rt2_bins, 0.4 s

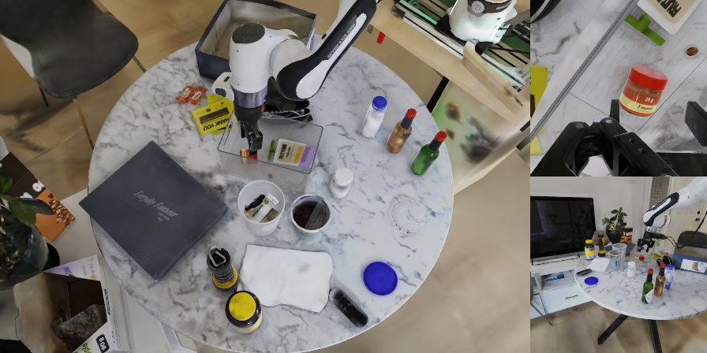R 780 -158 86, 15 12 -98, 36 92 17, 64. Camera 1135 309 1049, -30 -34 -89, -74 67 0

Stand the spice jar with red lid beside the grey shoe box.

0 131 131 104 128 128 128 69
